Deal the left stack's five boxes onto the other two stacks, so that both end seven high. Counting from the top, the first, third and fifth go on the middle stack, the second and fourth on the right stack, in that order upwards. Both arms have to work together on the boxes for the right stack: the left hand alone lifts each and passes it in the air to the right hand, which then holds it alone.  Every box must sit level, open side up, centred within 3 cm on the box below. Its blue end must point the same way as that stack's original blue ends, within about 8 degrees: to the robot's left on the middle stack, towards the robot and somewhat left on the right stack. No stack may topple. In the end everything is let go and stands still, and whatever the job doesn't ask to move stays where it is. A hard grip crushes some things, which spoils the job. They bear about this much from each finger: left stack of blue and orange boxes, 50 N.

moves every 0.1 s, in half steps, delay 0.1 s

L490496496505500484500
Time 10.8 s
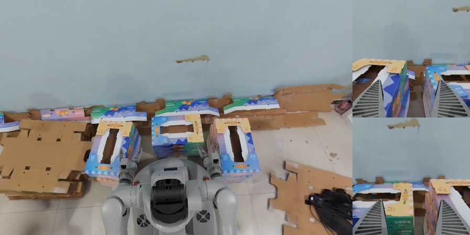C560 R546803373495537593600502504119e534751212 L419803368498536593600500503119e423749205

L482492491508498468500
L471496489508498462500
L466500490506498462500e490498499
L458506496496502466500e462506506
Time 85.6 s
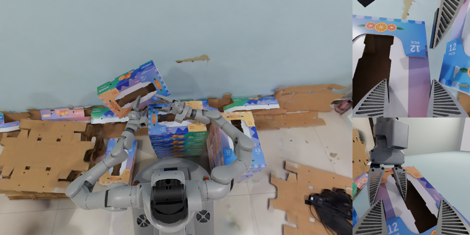C560 R459756430406483529520402505119e585761339 L440774443522514596531593480094e364754301

R510468506512524501500e532512458 L557460525509502516500
R516466509508524496500e532506458 L557454525511500517500
R520466507504528494500 L565464523511500521500
R522462505502526494500 L559464523509500516500
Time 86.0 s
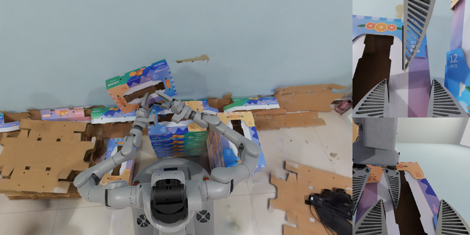C560 R461748432411481542519402494119e591761332 L452772446522513597518597483094e369757312

R526458507500524492500 L557464523509498516500
R528454509500524492500 L561476519509498516500
R528456509500524492500 L557476519509498514500e553514559
R518476505498516494500 L535478514506498508500
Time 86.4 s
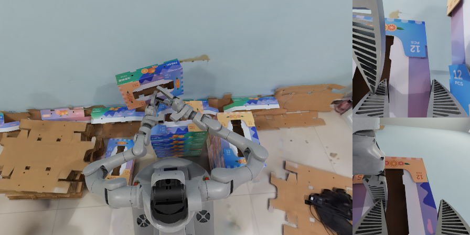C560 R466737434420485558511401489119e598757327 L464768450519510598505599489094e378760325

R512480505498510496500 L520490505
R506474506498510496500 L512496501
R506470508498510494500 L508498500
R508474508498510496500 L506498500
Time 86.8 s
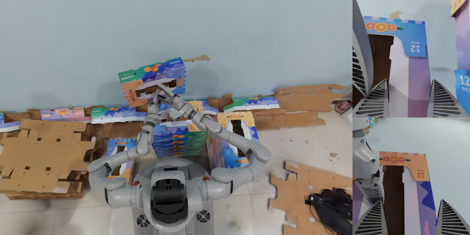C560 R467733435424489563507401490119e599755327 L466767450519510598505599489094e382761329

R508480508498508498500e496504502 L504498502e502512492
R506486506498506498500e496508502 L504498502e502514492
R502500502 L504504498
R502498502498504498500
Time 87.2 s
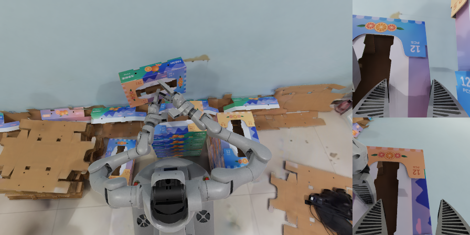C560 R469729436426490566505401491119e599754328 L467767450519510598504599489094e382762328

R504496504
R504490504500504498500 L498496502
R504490504
R502492502
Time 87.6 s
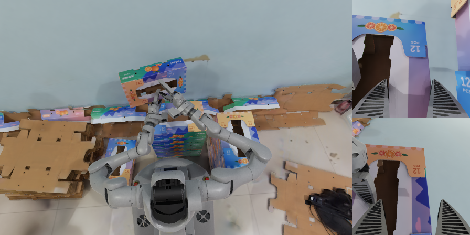C560 R469728437427491568504400491119e599754328 L466767450519510598504599489094e382762328

R500496502
hold
hold
hold
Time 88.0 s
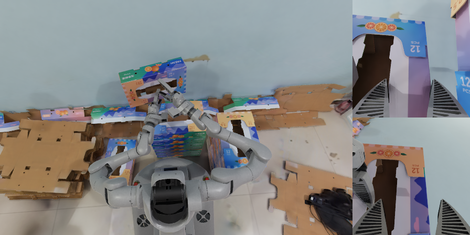C560 R469728437428491568503400491119e598754329 L466767450519510598504599489094e382763328

hold
R483498517498502498500
R468496532
R464496534
R477498521
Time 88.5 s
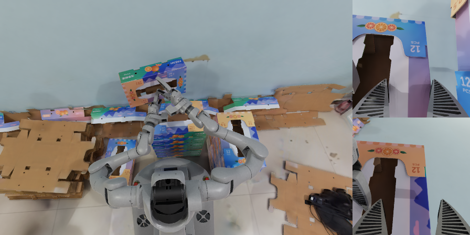C560 R466727441428492569502400491119e595756332 L466767450519510598504599489094e382763328

R481500517
R483504519
R483504517
R483504513
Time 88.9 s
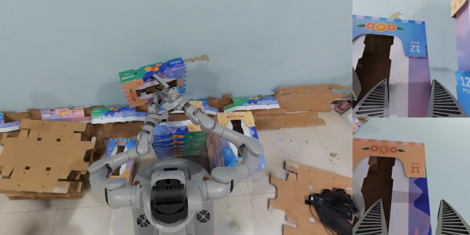C560 R462726445428492569503400491119e590757337 L466767450519510598504599489094e382763328

R485504511
R492506510
R494506508
R492506508
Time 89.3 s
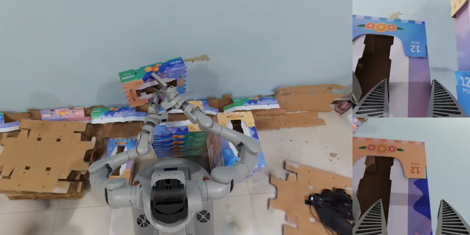C560 R460725447428492569503400491119e588757339 L466767450519510598504599489094e382763328

R492506510
R492506510
R492508506
R494508502498500498494
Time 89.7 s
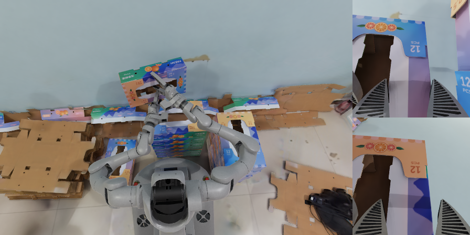C560 R458725448428492569503400491119e586758340 L466767450519510598504599489094e382763328

R498508502498500498494
R500506500498500498488
R498506500498500500488
R498506500500500500488
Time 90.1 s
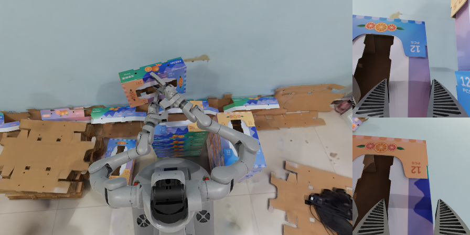C560 R458725448428493569502400492106e586757341 L466767450519510598504599489094e382763328

R498506500500500500488
R500504500500500500488
R502502500500500500488
R502502500500500500494
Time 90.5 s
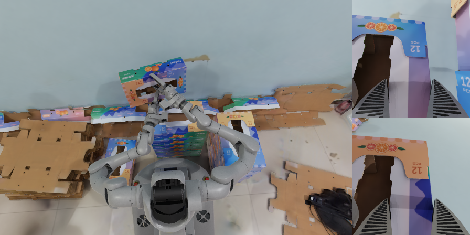C560 R458726448428493569502400492096e586758341 L466767450519510598504599489094e382763328

R500502500500500500494
R500502500500500500494
R500502500500500500504
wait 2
L500500500500500500526
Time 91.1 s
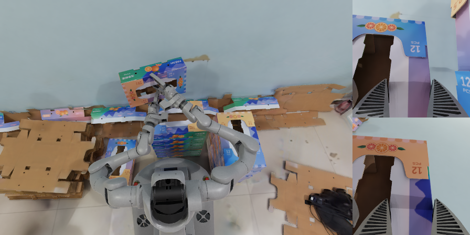C560 R458726448428493569502400492096e586758341 L466767450519510598504599489094e382763328

L500500500500500500526
L500500500500500500518
hold
hold
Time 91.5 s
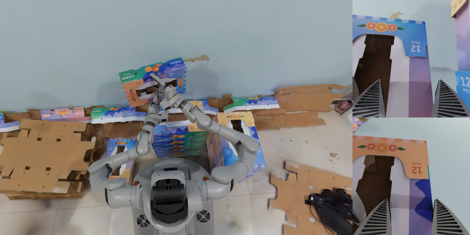C560 R458726448428493569502400492096e586758341 L466767450519510598504599489118e382763327

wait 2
L493500472502500498500
L487500443504500496500
R508490496496502504500 L476510429504498490500
R516482493492502506500 L472516426505496486500
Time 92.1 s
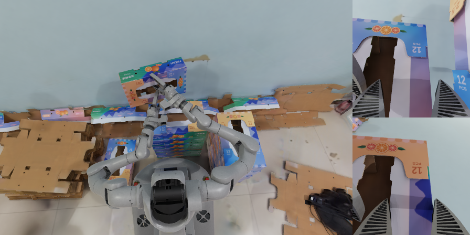C560 R458726448428493569502400493096e586757340 L465765442519505598507600493118e379765321

R522474491492504508500 L470524426505496486500e482540415
R516482495494504506500 L479524447501498490500e489532431
R525480489490504509500 L485530445501498490500
R537472482485504515500 L475516439507496484500
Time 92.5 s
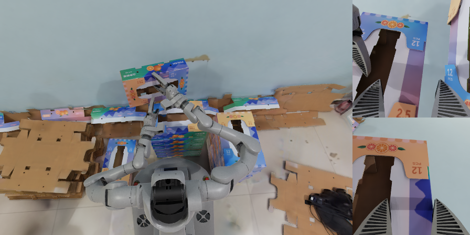C560 R462722446430494571508400499096e588757339 L459767431517499599516599498118e376770308

R545470478483506517500 L470522428507496482500
R531484486487506511500 L481524447503498490500
R535482486487506511500 L481516449501496490500
R543478478483506517500 L469500444505492488500e497514432
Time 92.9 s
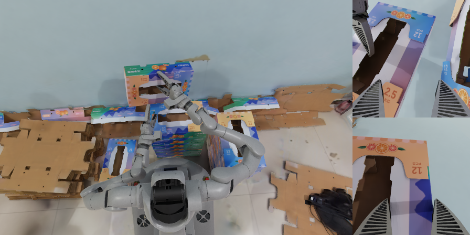C560 R469717443433495574518402509096e592755336 L454768420513493599525597504118e374773295

R549474476481508517500 L463502436505492488500e498512422
R549482474481506517500 L463508434503492488500
R551480473481506519500e515508475 L461508436499490488500
R549488472481508519500e509512476 L459506440499488490500
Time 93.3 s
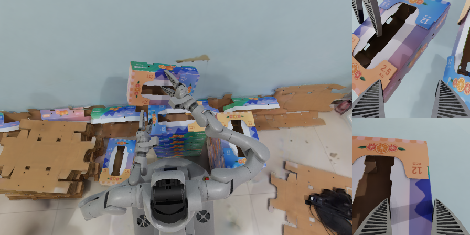C560 R478711438437495577530406519096e595754333 L447766410507488599531594509118e373774284

R548498470479506519500 L453514446495486490500
R552492469481506519500 L449526447491486488500
R552494471481508517500 L450530451491488488500e506496420
R554502467481506519500 L454544458489488485500e512496417
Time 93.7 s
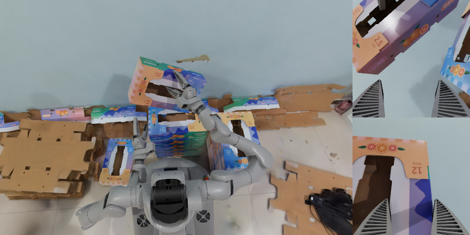C560 R489707432442498581545416530096e597757327 L435768398496490599538592511118e373773271

R558496465483506521500 L460558460485490483500
R554508467481506519500e487542477 L462556466485490483500
R552510465481506519500e481546479 L467554470485490483500
R554508461483506521500 L467556474485492483500
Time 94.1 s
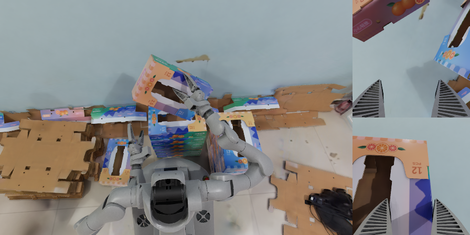C560 R501705425446498584558426536096e596762323 L428779392488501599547588505118e375771259

R558508459485506521500 L467556478485492483500e517492439
R533510474489502513500 L483540483489496489500e518498457
R533514474491502512500 L485544485489496489500
R550510464491504516500e500524460 L479552487487494487500
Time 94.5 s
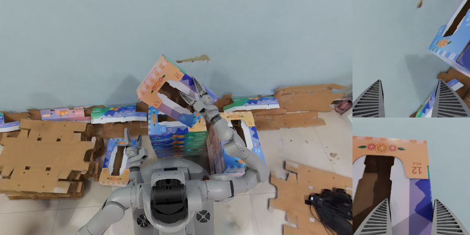C560 R510705419449498586566435538096e594768320 L423785389484508598554584501118e377770251

R560516459487506517500e500526454 L475562485485492483500
R537518474489504511500 L483544489489494487500
R539516476491506512500 L485544489489496489500
R552514467491506514500e504516454 L481552489487496485500
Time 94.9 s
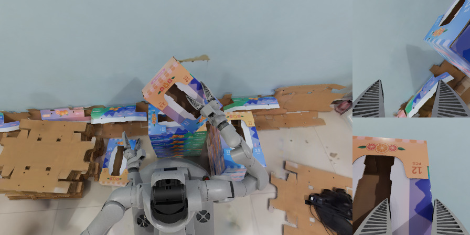C560 R520707413452499588573444539096e594773313 L418794387481518597561579497118e380770245

R560520463489506513500e509516440 L477562487485494483500
R541520476492504510500 L485546489491496490500
R539524476490506509500 L485544489491496490500
R552524469487508511500e511504450 L483554489487494485500e521502473
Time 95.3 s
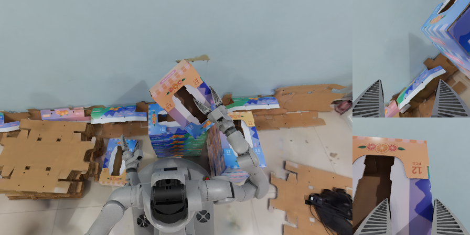C560 R530709407456500590579453539096e594776305 L414804386480527594567573493118e382769241

R564522467489510511500e516502431 L479562489485494483500e525506473
R543522480492506508500 L484544491489496487500
R539528480488506507500 L486544491489496487500
R553528475486508507500e517488445 L482554491487494485500
